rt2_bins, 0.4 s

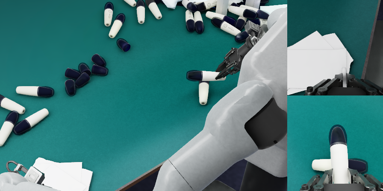R 334 -297 91, 49 35 -80, 58 -82 0, 29. L 433 380 42, -1 -59 -81, -100 0 1, 9. Camera -189 830 1262, 42 -55 -73, -80 -60 0

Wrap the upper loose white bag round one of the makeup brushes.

0 127 128 129 128 128 128 255 128 128 128 128 128 128 255
